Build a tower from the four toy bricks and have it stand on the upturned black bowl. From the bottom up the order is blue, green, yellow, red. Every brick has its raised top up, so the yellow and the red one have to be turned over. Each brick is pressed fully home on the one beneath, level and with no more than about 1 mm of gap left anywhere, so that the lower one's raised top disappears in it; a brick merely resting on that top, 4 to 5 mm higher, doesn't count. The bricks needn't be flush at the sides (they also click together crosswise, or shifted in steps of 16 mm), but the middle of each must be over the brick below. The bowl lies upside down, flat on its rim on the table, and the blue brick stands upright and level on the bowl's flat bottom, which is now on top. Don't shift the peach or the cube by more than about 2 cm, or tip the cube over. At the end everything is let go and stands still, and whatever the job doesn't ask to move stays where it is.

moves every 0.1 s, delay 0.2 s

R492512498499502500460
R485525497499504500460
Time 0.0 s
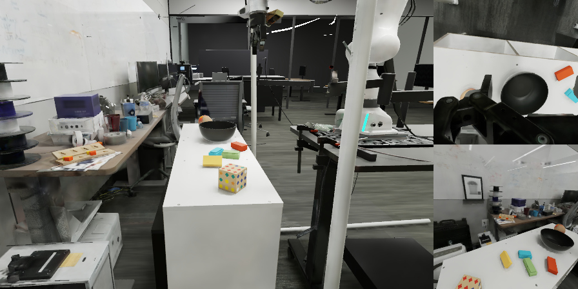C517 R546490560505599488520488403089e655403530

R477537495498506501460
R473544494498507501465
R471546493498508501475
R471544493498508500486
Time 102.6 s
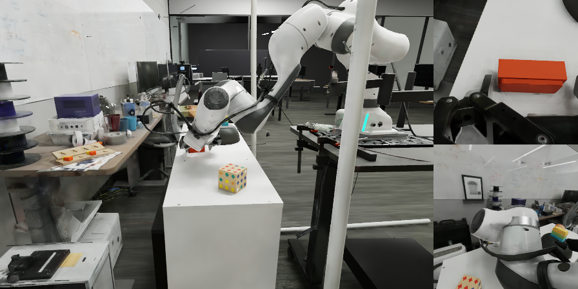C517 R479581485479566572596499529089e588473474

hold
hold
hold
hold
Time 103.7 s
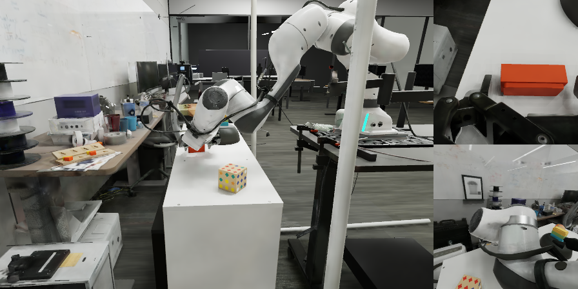C517 R479579485479564574596500528089e588474473

R500502499
R500502499
R501502499
R501501499
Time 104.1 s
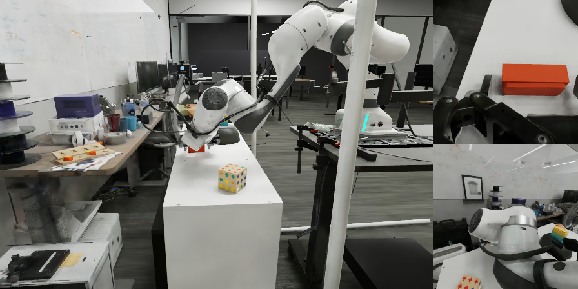C517 R478580485479564574596500528089e588474474

R501501499
hold
hold
R501500499500499500460
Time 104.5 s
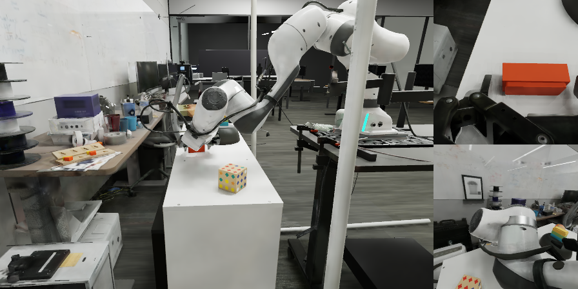C517 R478580485479565573596500527089e588474474

R501500499500500500460
R501500500500500500460
R501500500500500500460
R501500500500500500460
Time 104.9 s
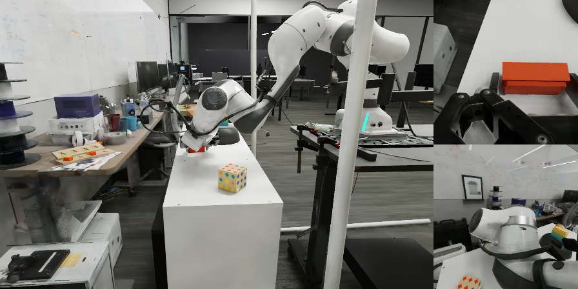C517 R478580485479565573596500528070e588474474

R501500500500500500460
R501500500500500500460
R501500500500500500460
hold
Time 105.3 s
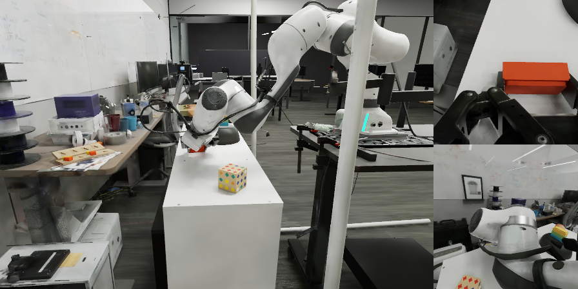C517 R478580485479565573596500528064e588474474

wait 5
R502484502498500500490
R503468503497500499490
R508463511489501498490
R512462517481502497490
R518466524474503496490
R522471528470504495490
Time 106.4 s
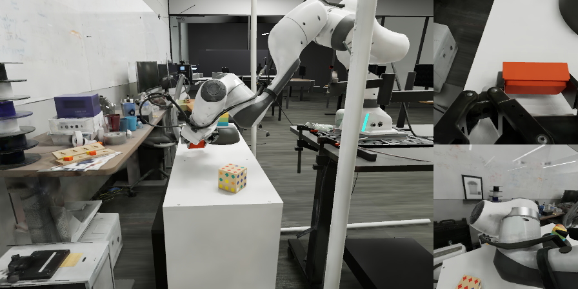C517 R478575486479567571596501527064e588468475

R526474527469503495490
R528475524469503495490
R529475520469503495490
R528474518469502496490
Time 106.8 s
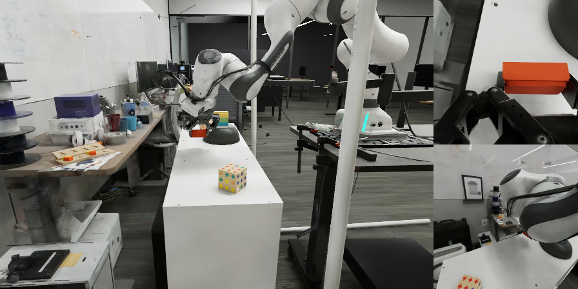C517 R481567495485584552597503522064e589450486

R526473518469502497490
R524472520470502497490
R523472521470502498490
R521472521471503498490
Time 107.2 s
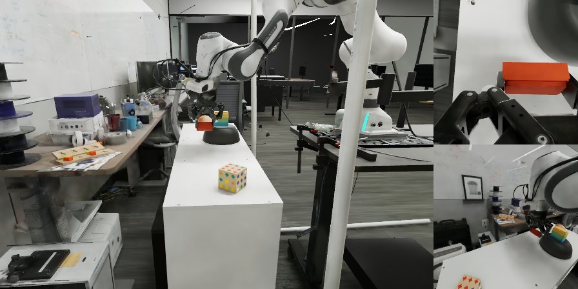C517 R487562501493596525598503517064e591436501

R519472522472503499490
R518472523472503499490
R518472523473503498490
R519471523473502497490
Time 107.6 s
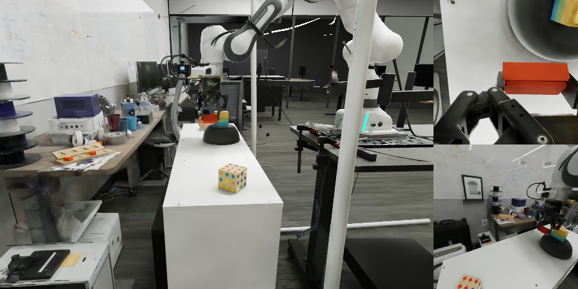C517 R492555508497600495599503512064e595428517

R519471523473502497490
R518471523473503498490
R517471523473503498490
R516471524473503498490
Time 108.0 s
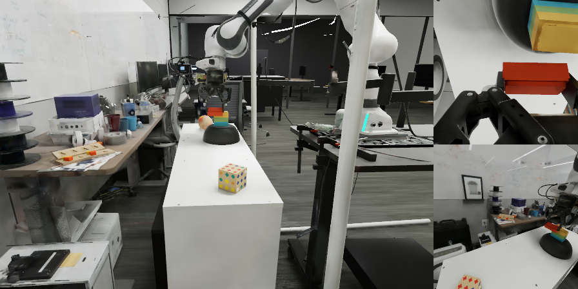C517 R497549515500595468600502508064e598424528

R512480521476503498490
R507488518480502499490
R502495512485502499490
R497502506491501500490
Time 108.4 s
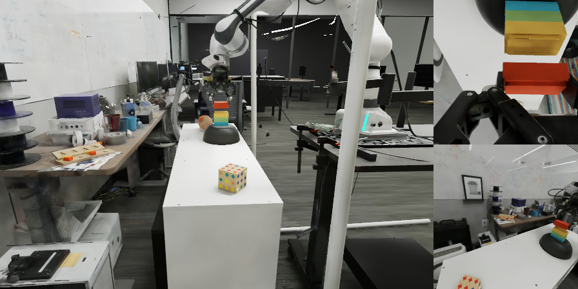C517 R504543522502583444600500503064e601424537

R493506502495500500490
R492508501497500501490
R492508501
R492508504
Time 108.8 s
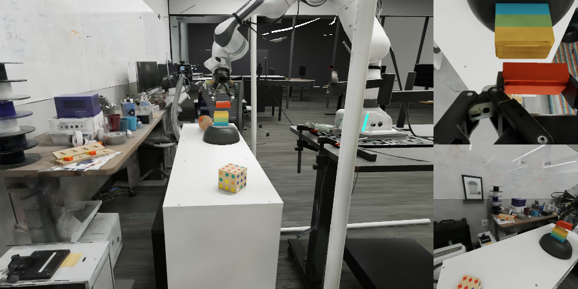C517 R505544524502577437600499502064e600425541

R492507506
R491504507
R491502507
R491500507
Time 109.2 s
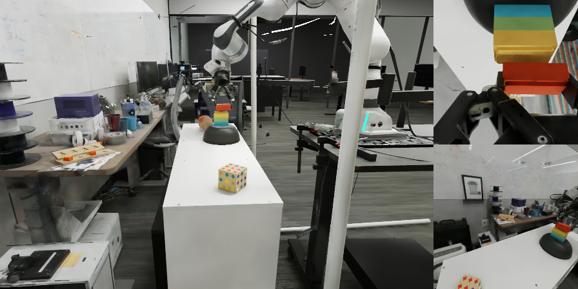C517 R506546522503577436600498503064e599426541

R491500507
R491500507
R492500506
R495501504
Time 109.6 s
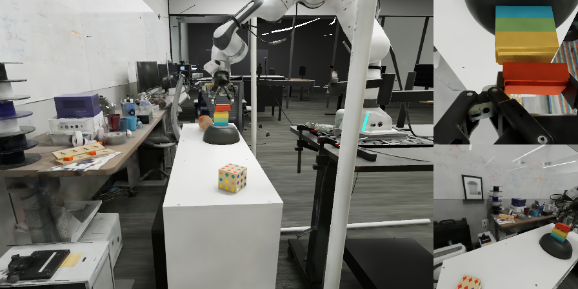C517 R505546523503576436600499503064e599427541

R497501502
hold
hold
hold
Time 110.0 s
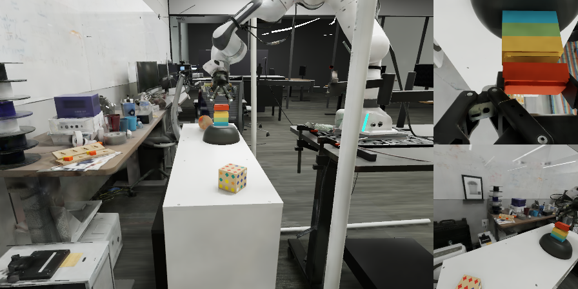C517 R504546524502576435600500502064e598428542

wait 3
R501501500
R501502500
R501504500
R500505499
R500506498
R500506496
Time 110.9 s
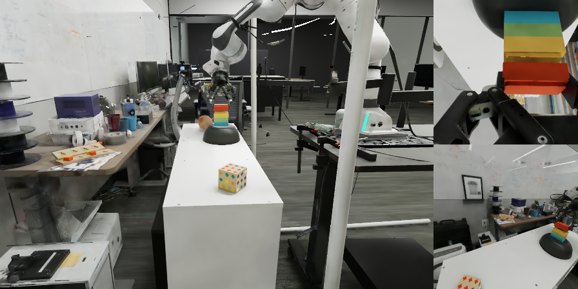C517 R503546524501576435600500502064e598428542

R502504497
R504503498
R504502501
R504502503
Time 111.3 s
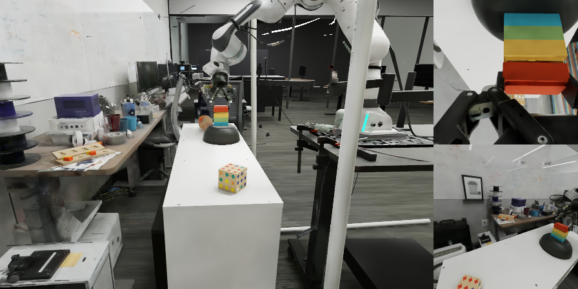C517 R503548524501576435600500502064e597428543

R502502504
R500502504
R499502501
R498502499
R499502497
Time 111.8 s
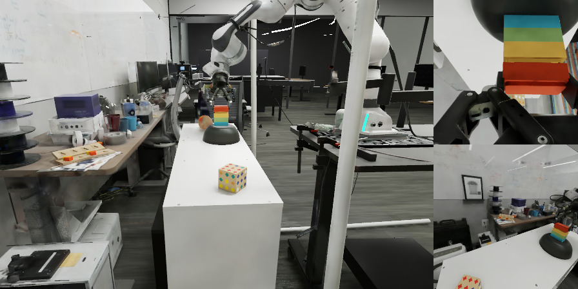C517 R503548524501576435600500502064e597428543

R500502496
R502502497
R504502498
R504502500
R504502502
R502503502
R501503503
R500503501
R499503500
R501503500
R502503500
R502503500
R502503500
R502503500
R502503500
R502503500
R502503500
R502503500
R502503500
R502503500
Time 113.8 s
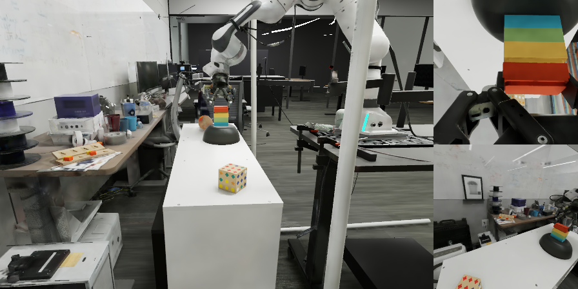C517 R503548524501576435600500502064e597429543

R502503500
R502503500
R502503500
R502503500
R503505500
R503507500
R504509500
R504511500
R505513500
R505514500
R505514500
R505514500
R505514500
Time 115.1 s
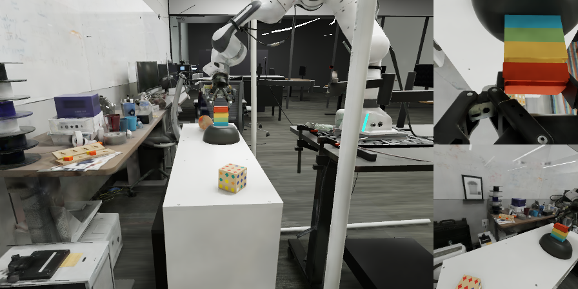C517 R503548524500576435600501502064e597429543

R505514500
R505514500
R505514500
R505514500
R505514500
R505514500
R505514501
R505514501
R505514501
R505514501
R505514501
R505514501
R505514501
R505514501
R505514501
R505514501
R505514501
R505514501
R504503501
R502492502
R502492502
R502492502
R502495502
R502497502
R502498501
R501498501
R501499500
R501499498
R503499499
R505500500
R505500502
R505500504
R503500504
R501500505
R500501503
R499501502
R500501500
R501501499
R503501499
R505502500
R505502502
R505502503
R503502504
R502502504
R501503503
R500503501
R501503501
R503503502
R503503502
R503503502
R503503502
R503503502
R503503501
R503503501
R503503501
R503503501
R503503501
R503503501
R503503501
R503503501
R503503501
R503505502
R504507502
R504509502
R505511502
R505512502
R506514502
R506514502
R506513502
R506513502
R506513502
R506513502
R506513502
R506513502
R506513502
R506513502
R506513502
R506513502
R506513502
R506513502
R506513502
R506513502
R506513502
R506513502
R506513502
R506513502
R505513502
R505513502
R504503502500498499490
R503492501500497499490
R503492501500497499490
R503492501500497499490
R502495501
R502497501
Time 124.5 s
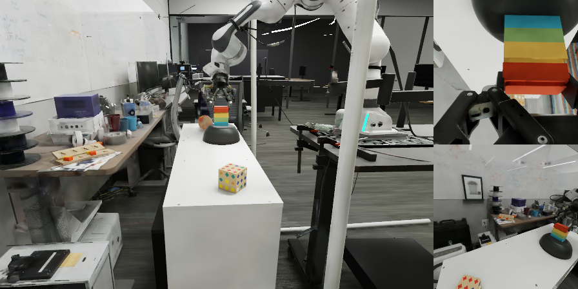C517 R503548524501576435600501502064e597428542

R500498500
hold
R499499498
R499499496
R501499497
R503500498
R503500500
R503500502
R501500502
R499500503
R498501501
R497501499
R498501497
R499501496
R501501497
R503502498
R502502499
R502502501
R501502501
R499502501
R499502500
R498503499
R499503499
R500503499
R500503499
R500503499
R500503499
R500503499
R500503499
R500503499
R500503499
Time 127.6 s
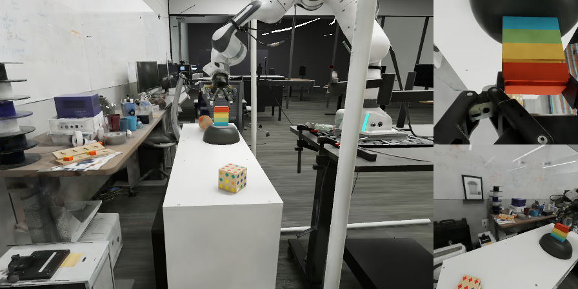C517 R504548525502576435600501503064e597428542

R500503499
R500503499
R500503499
R500503499
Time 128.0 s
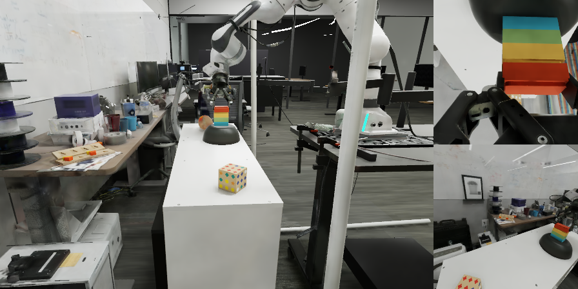C517 R504548525503576435600500504064e597429543

R501503499
R501503499
R500500499
R500497499
R499498499
R499498499
R499499497
R499499495
R501499496
R503500497
R503500499
R503500501
R501500501
R499500502
R498501500
R497501499
R498501497
R500501496
R502501497
R503501497
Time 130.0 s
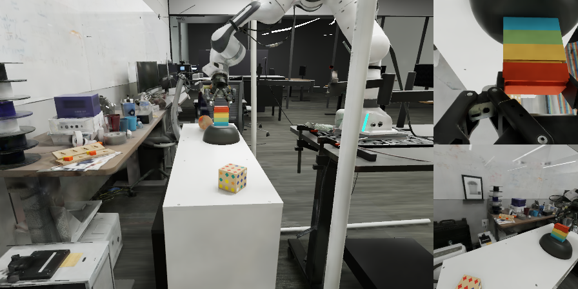C517 R503548525503576435600500505064e596429543

R503501499
R503501501
R502501501
R500501501
R499502500
R499502499
R500502499
R501502499
R501502499
R501502499
R501502499
R501502499
R501502499
R501502499
R501502499
R501502499
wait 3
R500501499
R501503499
R501505499
R501507499
R501508498
R502509498
R502509498
R501509498
R501509498
R501509498
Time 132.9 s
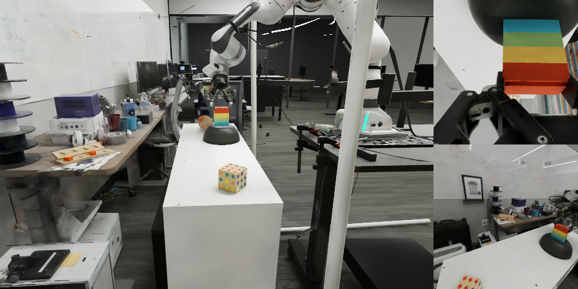C517 R504549524504576435600500506064e596430543

R501509498
R501509498
R501509498
R501509498
R501509498
R501509498
R501509498
R501509498
R501509498
R501509498
R501509498
R501509498
R501509498
R501509498
R501509498
R501509498
R501509498
R501502499500501500525
R500496500500500500525
R500484506500500500525
R498470512500500501517
R495462523500500501508
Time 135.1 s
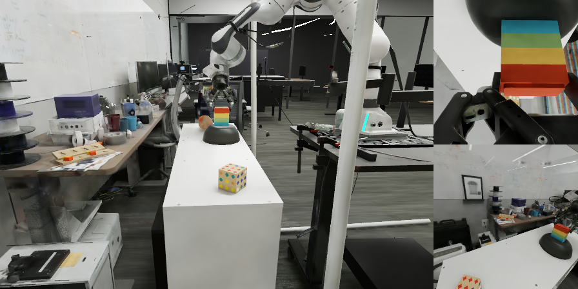C517 R505550524504576435600499506076e596430543

R495458530
R496460532
R497467525
R497473521
